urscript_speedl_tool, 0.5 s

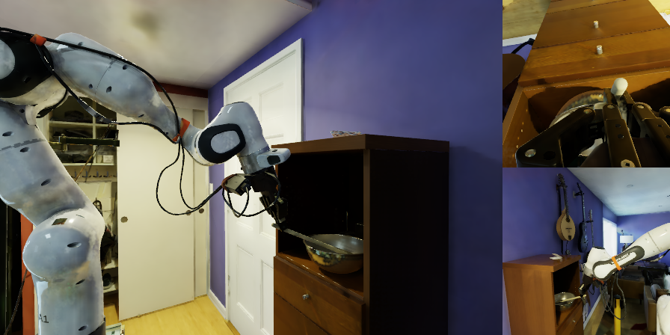R 84 166 671, 37 92 14, -34 0 94, 9. Camera 533, 0 1 100, 100 0 0

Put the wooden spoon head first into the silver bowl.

speedl(in_tool([0.000, 0.000, 0.000, 0.00, 0.01, -0.01]), a=5)
rq_move(139)
